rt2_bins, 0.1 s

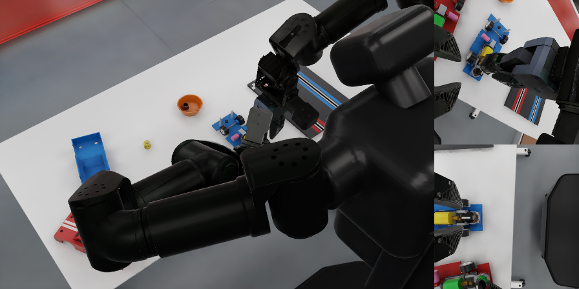R 362 -53 86, 4 1 -100, -6 100 1, 26. L 304 25 138, 43 -57 -70, -82 -57 -4, 32. Camera -280 566 1170, 51 -36 -78, -59 -81 -1

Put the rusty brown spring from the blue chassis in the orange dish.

0 128 128 127 128 128 128 190 128 128 128 128 128 128 167
